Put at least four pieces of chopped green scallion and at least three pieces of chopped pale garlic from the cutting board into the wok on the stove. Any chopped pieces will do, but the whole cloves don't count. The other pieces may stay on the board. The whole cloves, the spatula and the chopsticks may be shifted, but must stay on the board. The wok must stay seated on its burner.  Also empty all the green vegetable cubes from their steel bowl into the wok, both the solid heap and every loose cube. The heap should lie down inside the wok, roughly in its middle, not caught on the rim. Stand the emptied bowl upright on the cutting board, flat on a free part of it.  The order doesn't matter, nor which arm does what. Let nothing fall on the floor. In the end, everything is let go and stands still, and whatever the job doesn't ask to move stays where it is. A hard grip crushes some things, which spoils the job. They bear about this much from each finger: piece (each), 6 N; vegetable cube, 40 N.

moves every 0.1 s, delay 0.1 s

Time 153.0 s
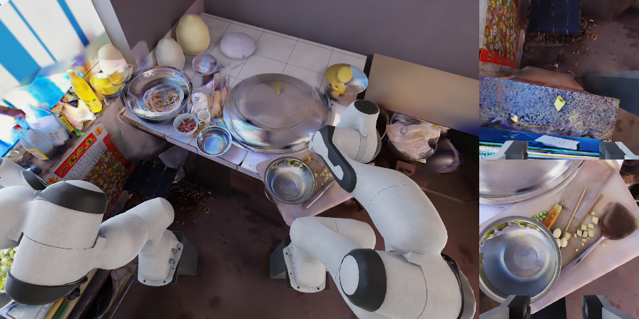C561 R594707365501600500600499493038e578623251 L335728319507599492596491474052e420617270

L501506494
L502505497
L503505498
L503505498
L503504499
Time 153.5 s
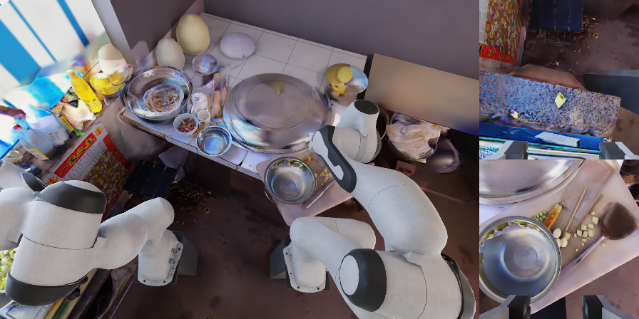C561 R594707365501600500600499493038e578623251 L335729318506599491597492476052e420618269

L502502499
hold
hold
hold
hold
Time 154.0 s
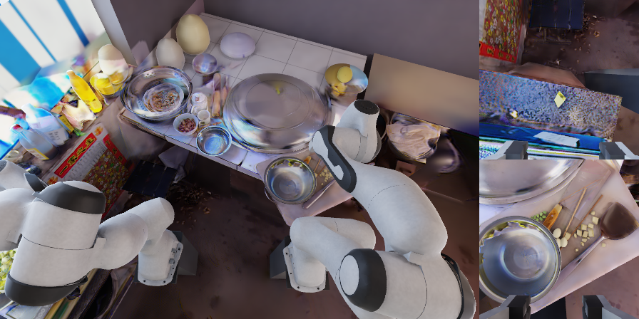C561 R594707365501600500600499493038e578623251 L335730317505599490597492476052e420618269

L501502500
L501506500
L502517499
L502527498499501500500
L502540496
L502550495496501500500
L501556493495501500500
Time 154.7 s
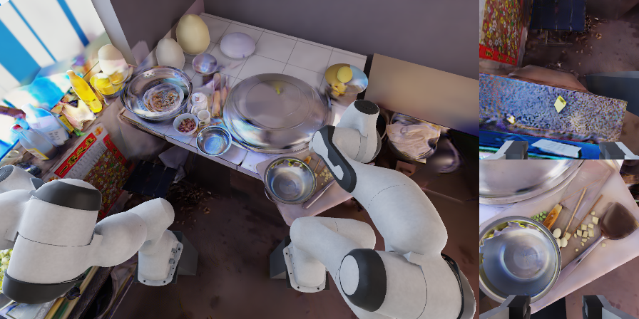C561 R594707365501600500600499493038e578623251 L337736317504600493597494476052e417617272

L500559492494501500500
L499560491494501499500
L497561490494501499500
L496559489493502500500
L494556486492503501500
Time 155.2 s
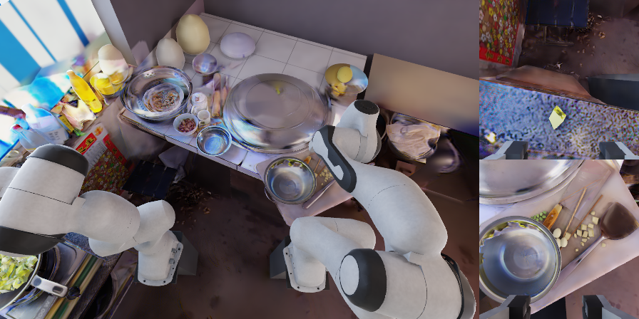C561 R594707365501600500600499493038e578623251 L339755317505600494597494477052e405616291

L495549487491503501500
L496543488492503500500
L495534490494503499500
L493526492496502499500
L493518494497502499500
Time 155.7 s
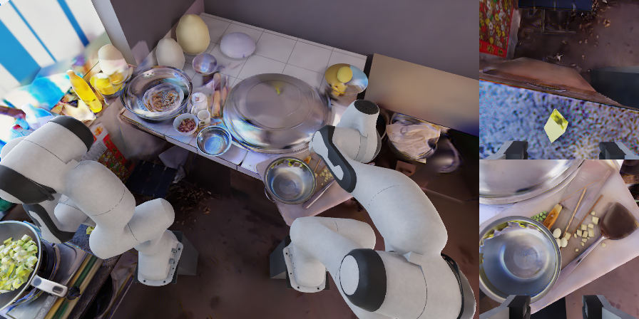C561 R594707365501600500600499493038e578623251 L340769315503599488597494477052e395621315

L494514496
L495510498
L495509498
L495508498
L496508498
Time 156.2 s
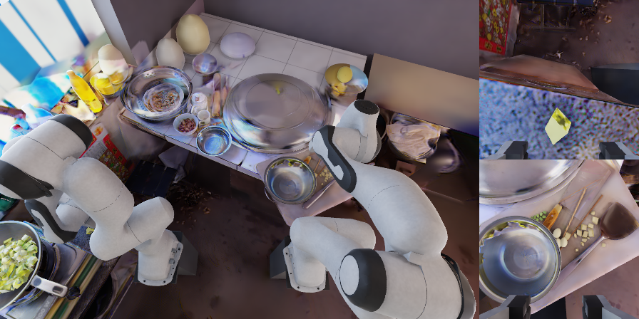C561 R594707365501600500600499493038e578623251 L339771314503599486597494476052e392623318

L496508498
L496508498
L497507498
L497505499
L498503500
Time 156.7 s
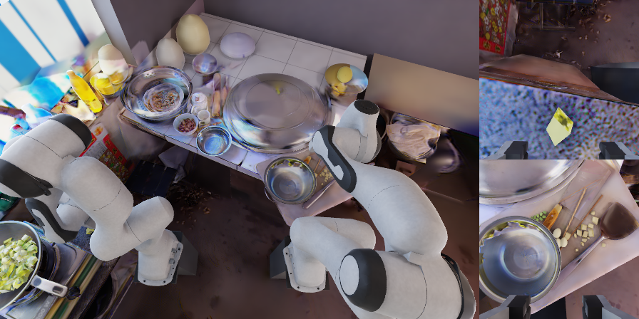C561 R594707365501600500600499493038e578623251 L339773314503599486597493475052e391624319

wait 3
L501498500
L501498500
L501498500
L501498500
L501498500
L501498500
L501498500
L501498500
L501498500
L502498500
L502499500
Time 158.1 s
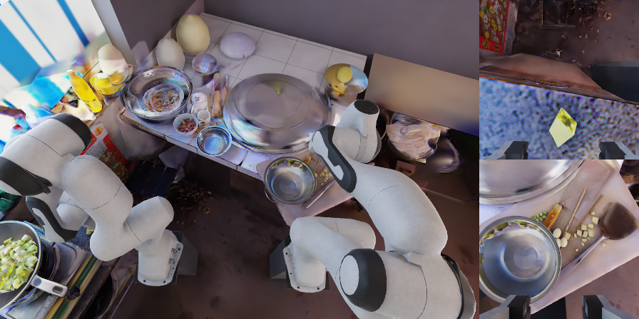C561 R594707365501600500600499493038e578623251 L338774314503599485597493475052e390625320

L502499499
L502500499
hold
hold
hold
